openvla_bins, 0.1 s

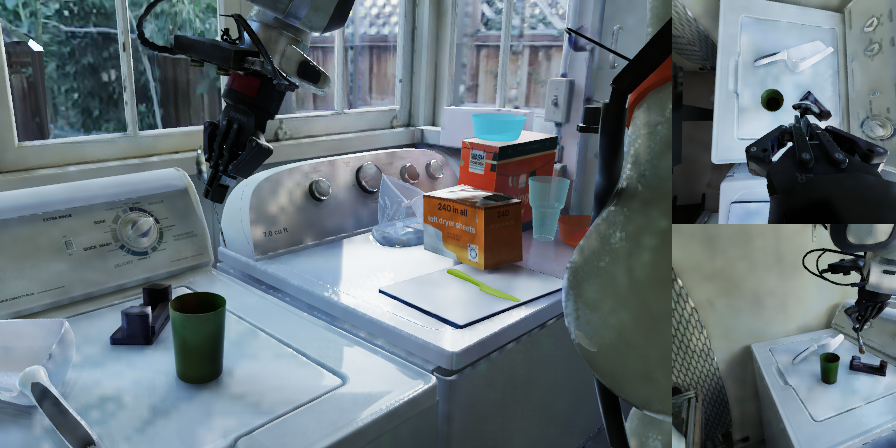R -158 -43 777, -38 92 7, -66 -33 68, 7. Camera 403, 0 -96 -28

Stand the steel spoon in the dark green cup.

123 134 119 123 126 134 1
